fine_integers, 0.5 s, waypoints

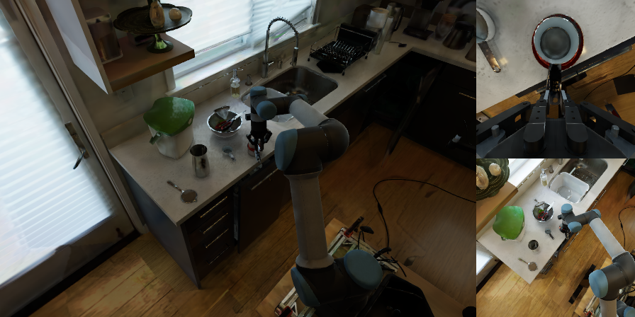R 666 -257 98, -22 14 -96, -49 -87 -2, 16. Camera 15 514 1079, 50 -48 -73, -69 -72 0
66569,-25726,9833,-29391,7591,3869,1589

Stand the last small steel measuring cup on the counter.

67056,-26052,12245,-29435,7585,3751,0
